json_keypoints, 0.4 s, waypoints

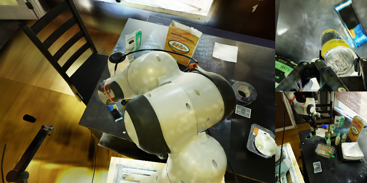R 426 254 145, -1 -1 -100, -10 100 -1, 48. Camera 8 126 1035, 46 6 -89, 12 -99 0
{"arm": {"points": [427.5, 255.4, 265.2, 429.8, 219.7, 145.7, 423.1, 287.5, 144.8]}}

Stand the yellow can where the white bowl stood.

{"arm": {"points": [429.1, 256.4, 234.0, 430.2, 242.5, 114.0, 427.7, 269.9, 114.0]}}
